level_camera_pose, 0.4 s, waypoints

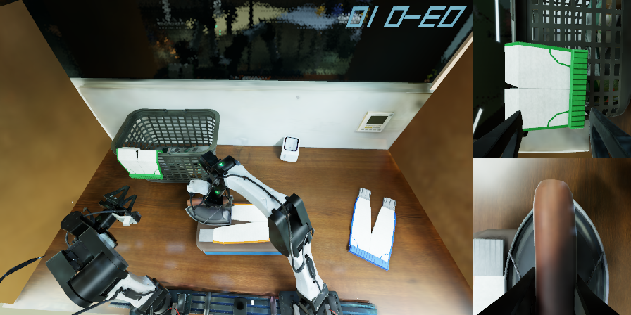R -125 712 374, -40 92 -4, 2 5 100, 29. L -417 662 389, 40 3 91, 1 100 -4, 58. Camera 862, -1 76 65, 100 2 0
R469678343460592496502505600029 L396665347540503591501600496058

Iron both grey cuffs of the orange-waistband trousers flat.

R473664346460592499502502600000
